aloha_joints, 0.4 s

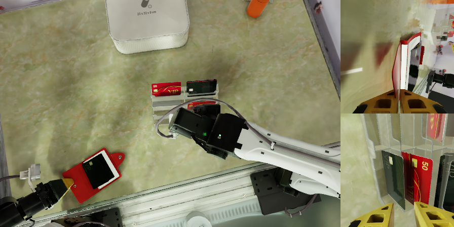R joints 53 90 59 -48 23 -29, 234 -100 96, 41 -8 -91, 90 -16 42, 18. L joints 61 113 38 -68 41 64, 138 332 31, 30 -83 -47, 16 -44 88, 1. Camera 144 17 808, 16 -4 -99, -23 -97 0
[1.059, 1.968, 0.671, -1.180, 0.716, 1.109, 0.01, 0.931, 1.566, 1.027, -0.833, 0.395, -0.498, 0.20]

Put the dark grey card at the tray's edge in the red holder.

[1.059, 1.968, 0.671, -1.180, 0.716, 1.109, 0.00, 0.908, 1.605, 1.009, -0.784, 0.392, -0.520, 0.19]
